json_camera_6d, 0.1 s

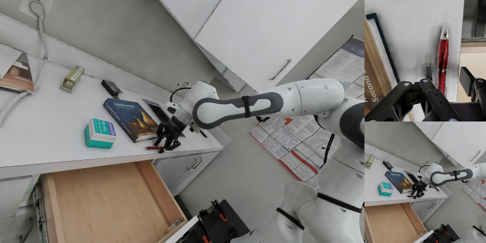R -104 117 662, -59 76 29, 57 64 -51, 43. Camera 356, 60 -74 -29
{"arm": {"position": [-0.104, 0.117, 0.662], "rotation": [0.570, 0.138, 0.810, 0.572, 0.641, -0.512], "gripper": 0.043}}

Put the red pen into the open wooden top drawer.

{"arm": {"position": [-0.108, 0.116, 0.663], "rotation": [0.567, 0.143, 0.812, 0.559, 0.657, -0.506], "gripper": 0.043}}
